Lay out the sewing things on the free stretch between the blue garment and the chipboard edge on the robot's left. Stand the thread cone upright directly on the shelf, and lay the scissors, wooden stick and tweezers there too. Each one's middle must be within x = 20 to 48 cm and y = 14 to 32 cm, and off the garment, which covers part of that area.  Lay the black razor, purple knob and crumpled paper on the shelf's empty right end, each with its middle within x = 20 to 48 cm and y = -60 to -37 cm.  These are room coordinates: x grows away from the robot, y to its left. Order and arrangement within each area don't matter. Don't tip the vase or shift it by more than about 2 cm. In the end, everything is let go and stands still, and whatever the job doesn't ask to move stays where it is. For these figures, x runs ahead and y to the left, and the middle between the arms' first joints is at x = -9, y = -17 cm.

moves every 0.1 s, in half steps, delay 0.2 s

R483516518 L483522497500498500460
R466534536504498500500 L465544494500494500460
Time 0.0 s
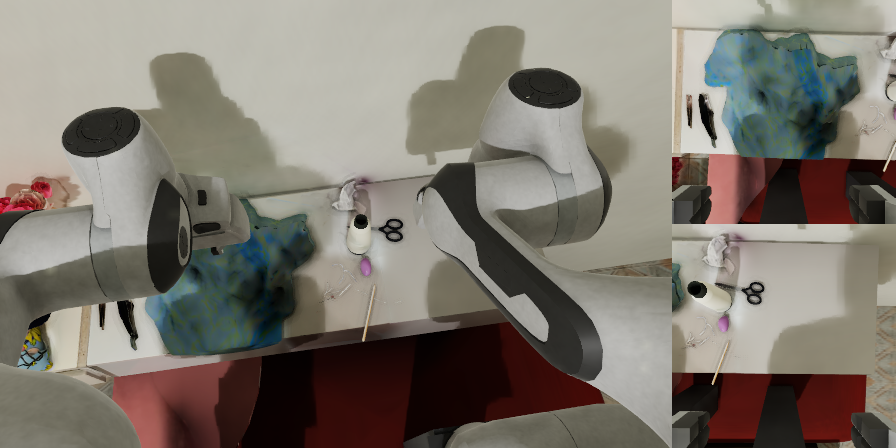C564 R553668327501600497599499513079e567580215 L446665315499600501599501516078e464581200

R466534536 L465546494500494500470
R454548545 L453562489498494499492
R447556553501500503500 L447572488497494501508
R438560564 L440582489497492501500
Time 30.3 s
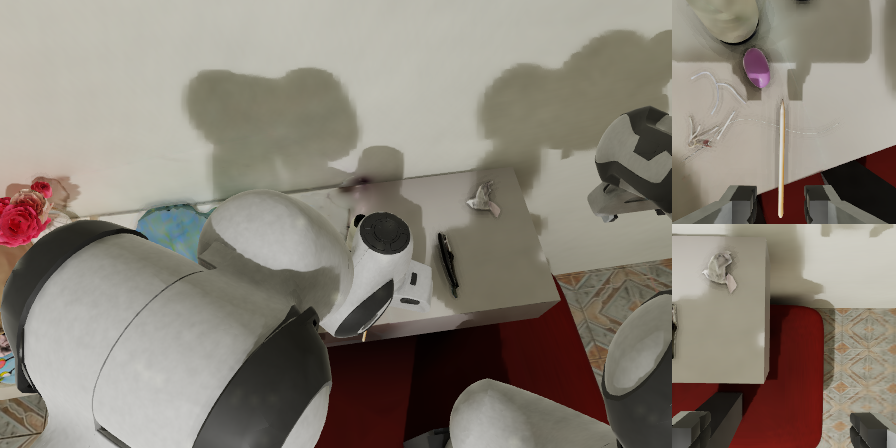C564 R622679337500600499599500513077e565574247 L516722315500600500598500478027e473580262

L503502502
L503504502
L502504504
L502504504
L502504504
L502504504
L502504504
L502504504
L502504504
L502504504
L502504501
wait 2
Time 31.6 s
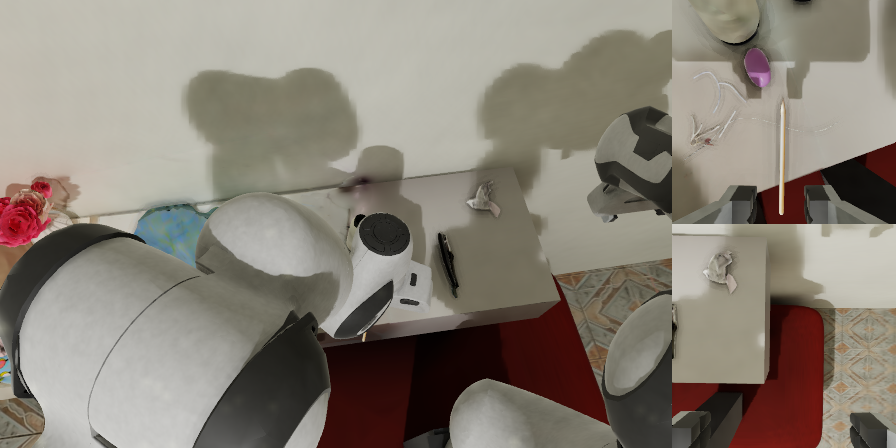C564 R622679337500600499599500513077e565574247 L517721315500600500598500478027e472580261

hold
hold
hold
hold
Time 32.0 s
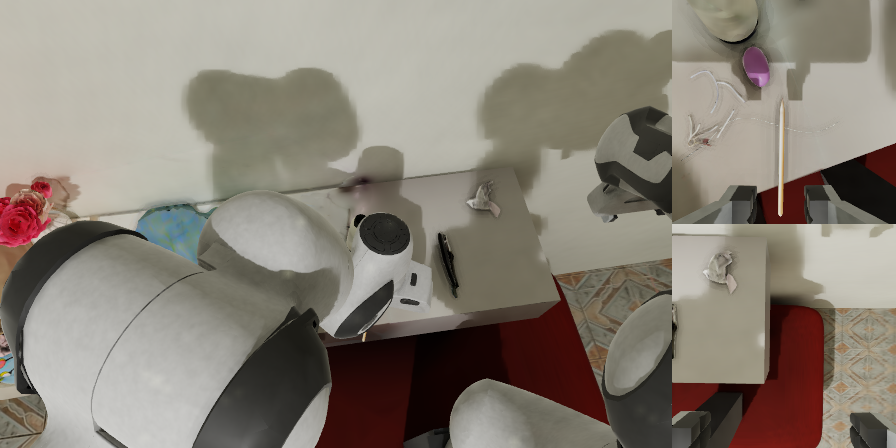C564 R622679337500600499599500513077e565574247 L517722315500600499598500478027e473581262

L499518502
L501538503
L502556501
L505566498
L508554498
L510548499
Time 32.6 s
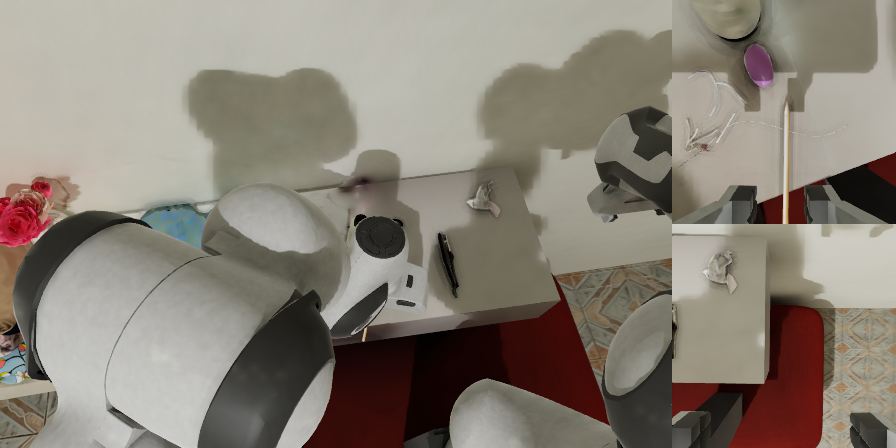C564 R622679337500600499599500513077e565574247 L516727316501600500597499477027e474583267

L509540500
L508534502
L508524502
L509520500
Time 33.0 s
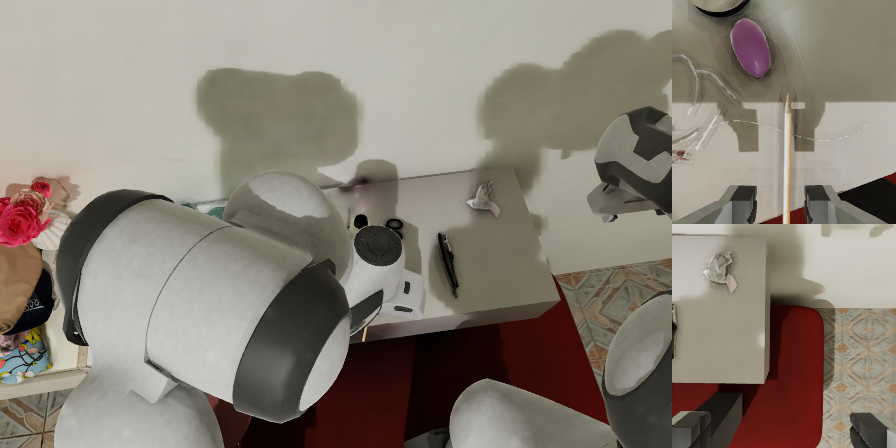C564 R622679337500600499599500513077e565574247 L516733315501600499597499477027e476587273

L509518500
L509516500
L507514499
L507514499
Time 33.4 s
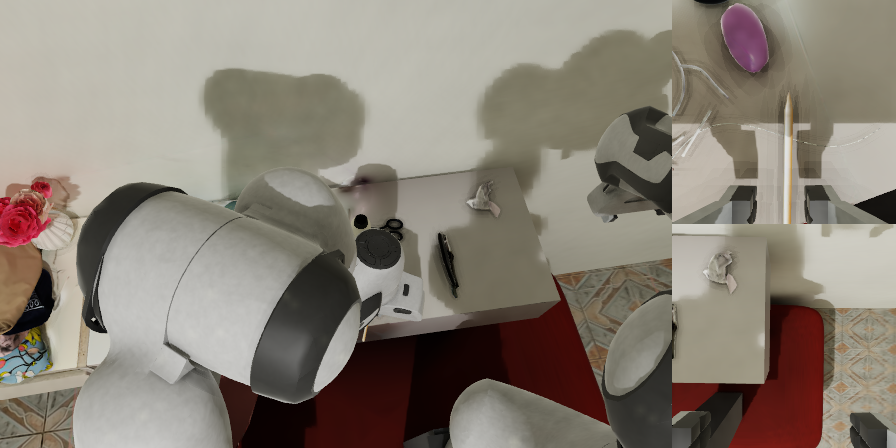C564 R622679337500600499599500513077e565574247 L516737316501600499597499478027e478589276

L507512499
L507510499
L507508499
L507506499
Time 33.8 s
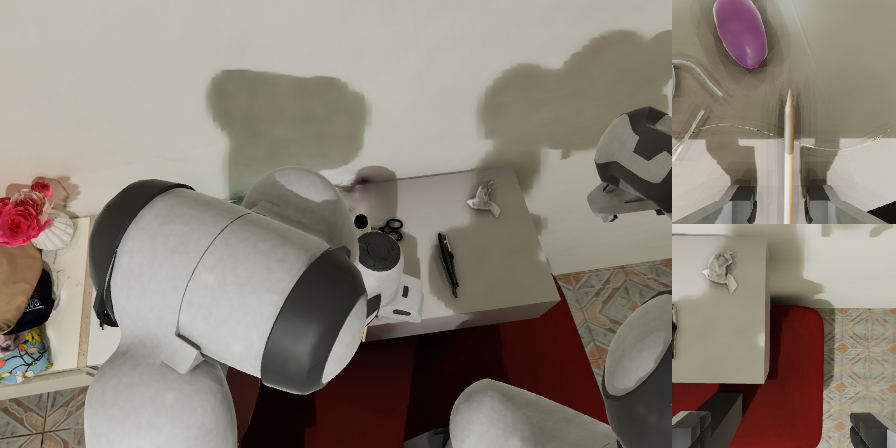C564 R622679337500600499599500513077e565574247 L516739315500600499597499478027e479590277

L507504499
L507502499
L507502499
L507502499
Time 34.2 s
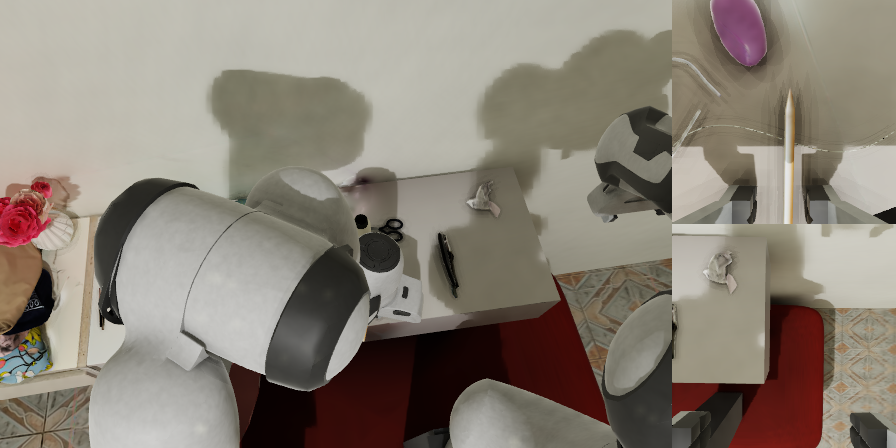C564 R622679337500600499599500513077e565574247 L516739316500600499598499478027e480591278

L507502499
L507502499
L507502499
L507502499
L507500499
L507498499
L507498499502500501495
L507498499502500501495
L507498499502500501495
L507498499502500501495
L507498499502500501495
